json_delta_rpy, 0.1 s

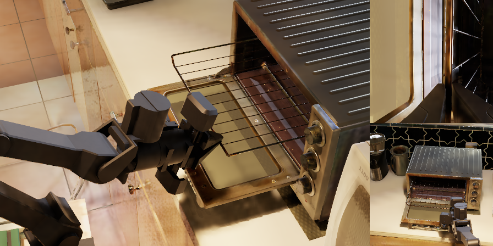R 309 113 151, 87 36 -34, 34 5 94, 3. Camera 73 -652 902, 17 73 -67, 97 -23 0

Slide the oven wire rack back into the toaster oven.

{"arm": {"position": {"x": 2.6, "y": 0.2, "z": -0.1}, "grip": 0.00}}
